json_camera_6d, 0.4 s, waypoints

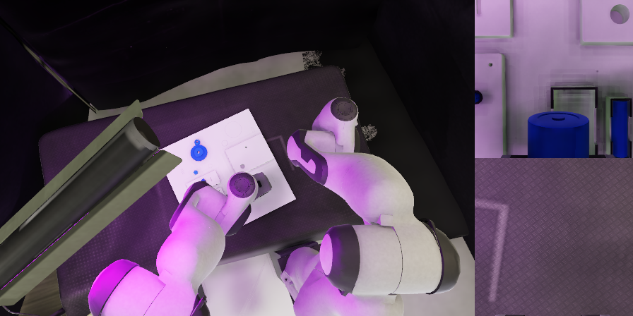R 267 -63 1148, -1 21 98, 90 -43 10, 30. L 15 135 1178, 1 23 97, 90 -42 9, 32. Camera 1257, 0 -21 -98
{"right": {"position": [0.267, -0.063, 1.148], "rotation": [-0.445, -0.875, 0.189, 0.895, -0.434, 0.100], "gripper": 0.030}, "left": {"position": [0.015, 0.135, 1.178], "rotation": [-0.432, -0.878, 0.207, 0.902, -0.422, 0.091], "gripper": 0.032}}

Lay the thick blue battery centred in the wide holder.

{"right": {"position": [0.267, -0.064, 1.149], "rotation": [-0.447, -0.875, 0.188, 0.895, -0.438, 0.090], "gripper": 0.031}, "left": {"position": [0.019, 0.130, 1.187], "rotation": [-0.434, -0.879, 0.196, 0.901, -0.424, 0.093], "gripper": 0.000}}
